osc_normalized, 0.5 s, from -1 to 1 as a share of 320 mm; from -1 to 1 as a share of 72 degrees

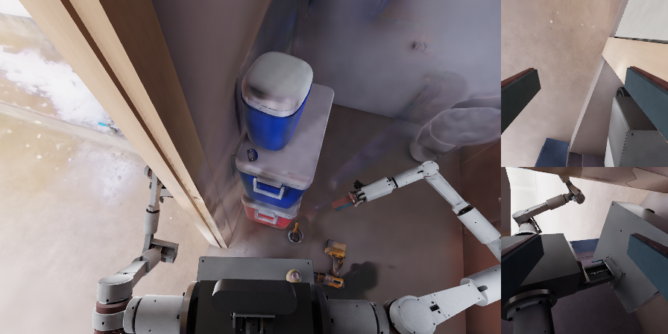R 331 -270 854, -28 86 -42, 19 -38 -91, 78. L 460 413 530, -3 2 -100, 1 -100 -2, 78. Camera 41 -2 1716, 46 3 -89, 2 -100 -2

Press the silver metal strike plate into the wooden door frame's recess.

[0.116, 0.267, 0.010, -0.021, -0.251, 0.137, -0.99, 0.000, 0.000, 0.000, 0.000, 0.000, 0.000, -1.00]
